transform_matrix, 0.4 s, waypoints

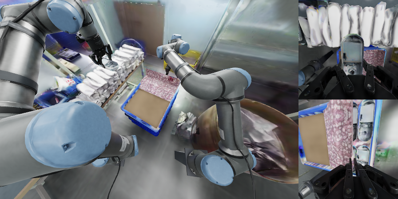R 735 -80 132, -27 12 -96, 87 -39 -29, 9. L 522 351 408, 0 0 -100, 91 -42 0, 67. Camera 66 -1 761, 49 11 -87, 10 -99 -7
right matrix: 0.406 0.874 -0.267 0.735 0.914 -0.388 0.121 -0.080 0.002 -0.293 -0.956 0.132; gripper: 0.009
left matrix: 0.418 0.909 -0.001 0.522 0.909 -0.418 0.003 0.351 0.002 -0.002 -1.000 0.408; gripper: 0.067

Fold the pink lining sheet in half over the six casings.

right matrix: 0.415 0.864 -0.285 0.750 0.910 -0.391 0.138 -0.088 0.008 -0.316 -0.949 0.116; gripper: 0.000
left matrix: 0.419 0.908 -0.001 0.522 0.908 -0.419 0.003 0.351 0.002 -0.002 -1.000 0.408; gripper: 0.054
